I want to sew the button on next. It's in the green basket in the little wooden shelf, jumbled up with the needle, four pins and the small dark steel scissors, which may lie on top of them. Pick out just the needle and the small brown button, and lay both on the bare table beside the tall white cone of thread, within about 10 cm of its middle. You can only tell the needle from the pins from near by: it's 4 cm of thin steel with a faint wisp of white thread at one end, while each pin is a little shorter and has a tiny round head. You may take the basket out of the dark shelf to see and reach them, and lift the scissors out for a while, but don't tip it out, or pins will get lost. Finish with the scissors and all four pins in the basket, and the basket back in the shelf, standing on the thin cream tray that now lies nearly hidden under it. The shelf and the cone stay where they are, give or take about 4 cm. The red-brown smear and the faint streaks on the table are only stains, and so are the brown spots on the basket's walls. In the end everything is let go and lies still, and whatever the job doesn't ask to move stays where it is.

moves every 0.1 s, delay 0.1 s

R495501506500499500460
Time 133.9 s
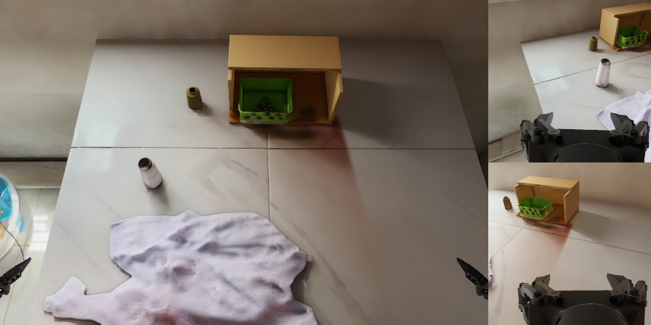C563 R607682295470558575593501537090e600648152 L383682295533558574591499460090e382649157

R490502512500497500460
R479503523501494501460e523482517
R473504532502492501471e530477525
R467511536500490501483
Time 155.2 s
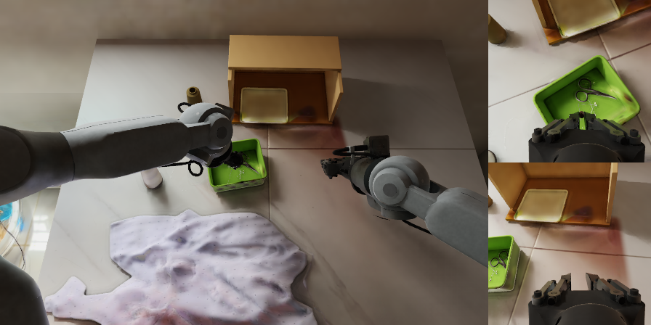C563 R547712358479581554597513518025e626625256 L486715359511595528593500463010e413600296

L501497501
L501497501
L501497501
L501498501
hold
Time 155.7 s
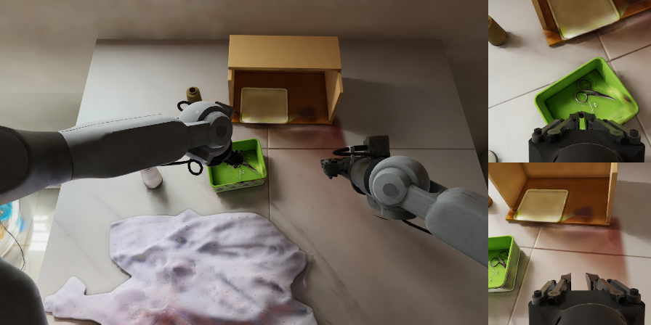C563 R547712358479581554597513518025e626625256 L486714359511595528593500462010e412599296

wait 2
L493499497
L486499493
L472500486502500500492
L462501479503500499492
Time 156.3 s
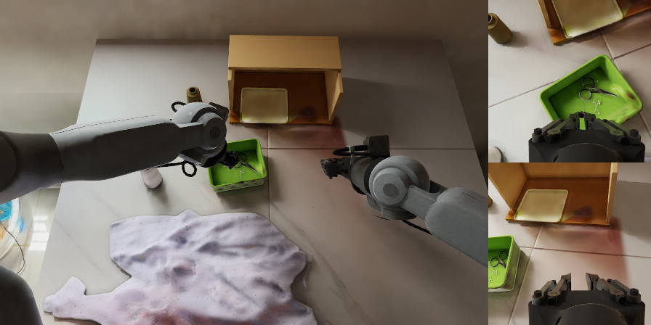C563 R547712358479581554597513518025e626625256 L482713358512595530593500463010e408598293

L454502472
L452501470502501499492e461487467
L451501470e463487462
L450501468502500500492
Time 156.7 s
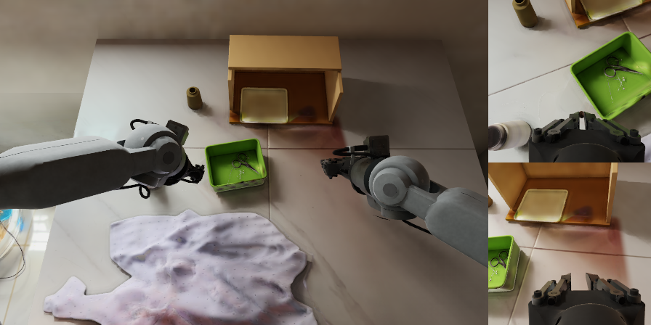C563 R547712358479581554597513518025e626625256 L460713348513593534593501462010e389596280

L451503470502500499492
L452504469502500498492
L466523481e482505478
L482541492e500507506
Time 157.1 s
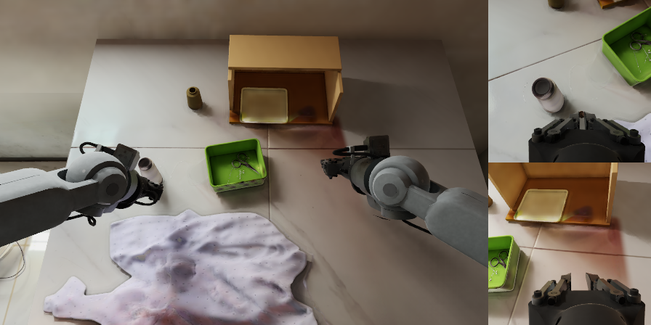C563 R547712358479581554597513518025e626625256 L441715339515591538593500463010e375598267

L491542499
L495536503
L500524504
L500517503
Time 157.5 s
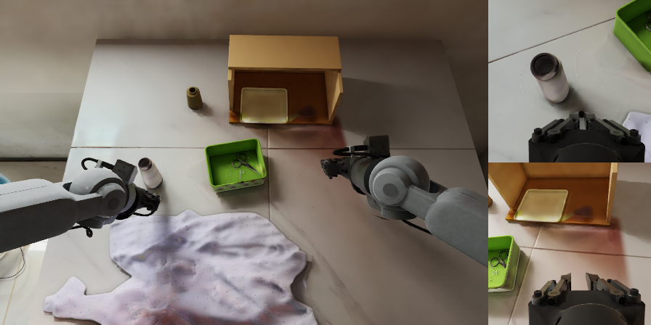C563 R547712358479581554597513518025e626625256 L440729340515592537593500463010e376601271

L500508502501500500514
L500503501500500500509
L500502499500500500506
hold
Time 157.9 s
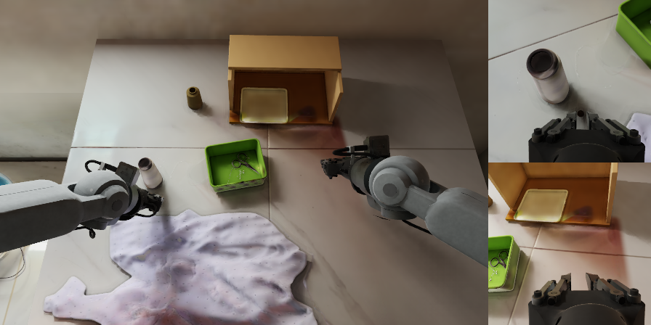C563 R547712358479581554597513518025e626625256 L440731341515591538593500463017e377603273

hold
L500502499
hold
hold
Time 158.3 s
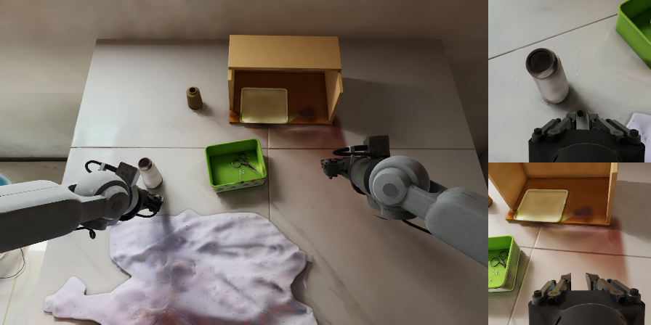C563 R547712358479581554597513518025e626625256 L440731340515591538593500463018e377603273

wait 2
L499492499
L499484499
L500467499
L501456497
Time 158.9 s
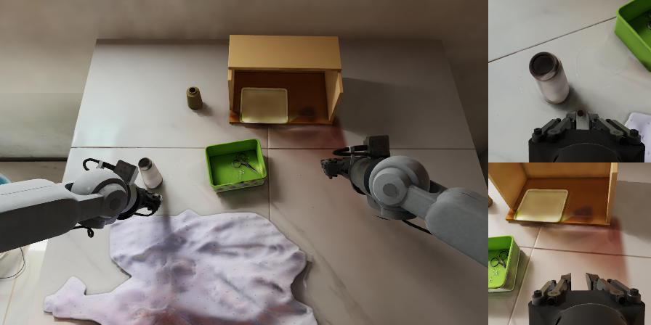C563 R547712358479581554597513518025e626625256 L439725339515592537593500463018e377599271

L520459506500499500492
L537469514499497500492e530473519
L549482520499497501494e544478536
L549492525500496501500
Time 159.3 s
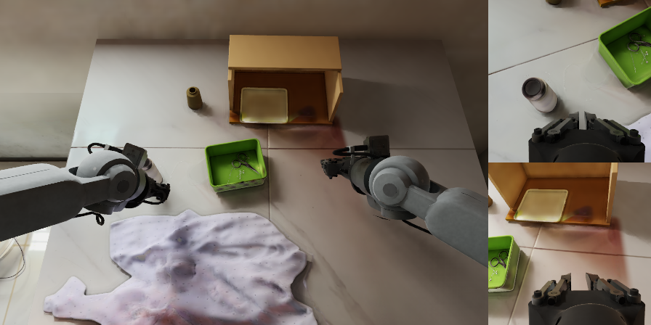C563 R547712358479581554597513518025e626625256 L452713343513592536594500467009e385592274

L552499524499497501500
L551500524499496501500
L552501526500496500500
L552504525499495500500
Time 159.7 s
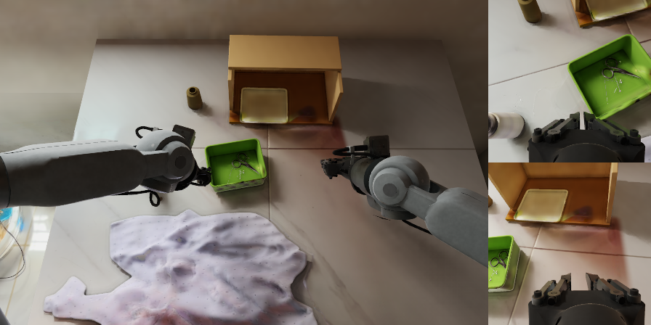C563 R547712358479581554597513518025e626625256 L471713350510593535596500472008e402591287

L538519519499496500500e524533528
L525532514e509545524
L510534504
L505524501
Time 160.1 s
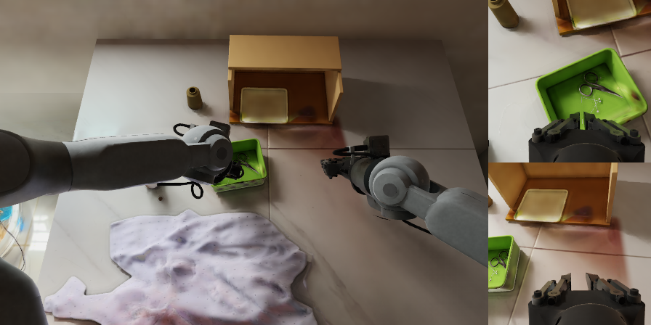C563 R547712358479581554597513518025e626625256 L485724355508594534597500476008e412603297

L501510502e495517503
L500504501e493512501
hold
hold
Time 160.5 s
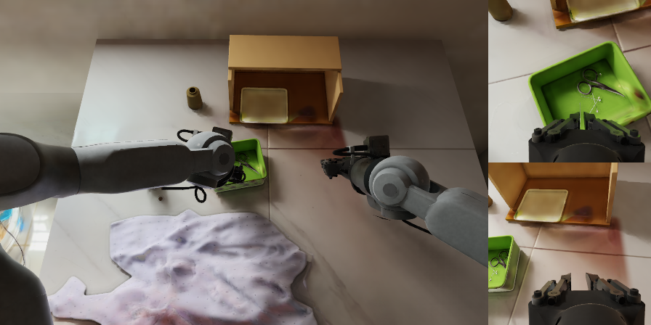C563 R547712358479581554597513518025e626625256 L485726356508594534597500476008e411608298

hold
hold
L500504504
L500509507
L500511507
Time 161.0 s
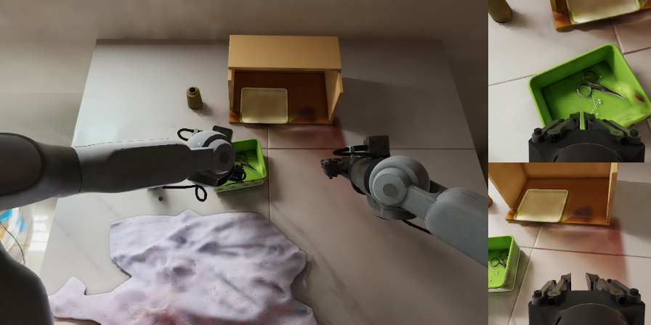C563 R547712358479581554597513518025e626625256 L486727358509593535597500476008e411610299

L499511506e496520503
L498509504e493520502
L500507501
L501504501
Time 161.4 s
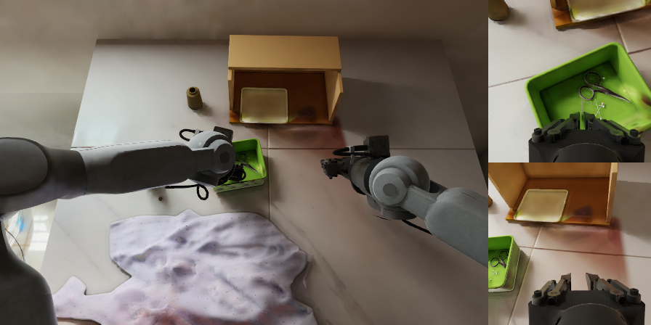C563 R547712358479581554597513518025e626625256 L485731359508594534597500476008e411615300

L500504501
L500502500
Le497506500
Le497506500
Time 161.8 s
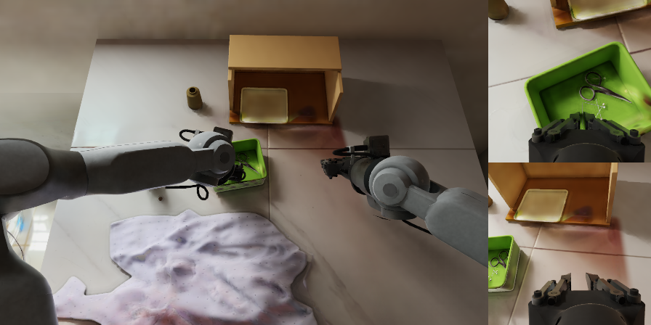C563 R547712358479581554597513518025e626625256 L485732359508593535597500476008e411616300

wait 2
L500502499
L500502499
L500503499
L500500500
hold
L500499500
hold
L500500500
hold
L500501500500500500493
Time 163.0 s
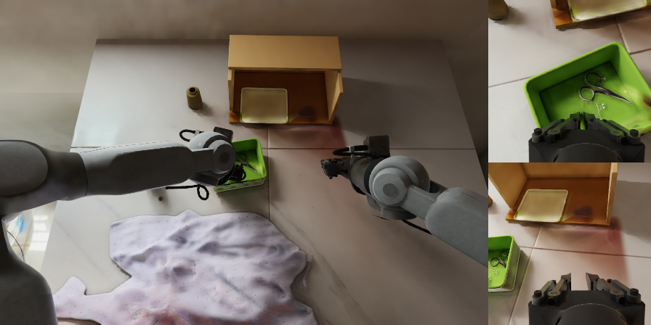C563 R547712358479581554597513518026e626625256 L485732359509593535597500476008e410617300

L500501500500500500493
hold
hold
hold
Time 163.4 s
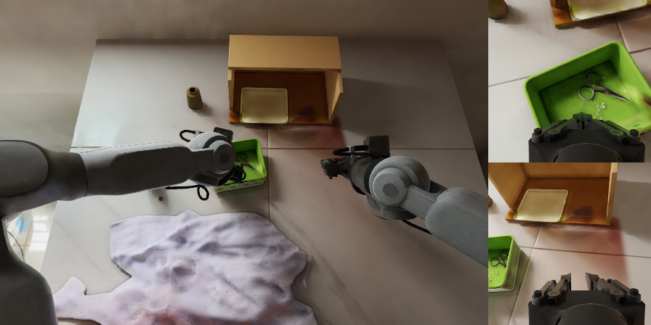C563 R547712358479581554597513518026e626625256 L485732359509593534597500476001e410617300

hold
L500494501
L500489500
L500479501
L501472501e491491494
L502466502e490489493
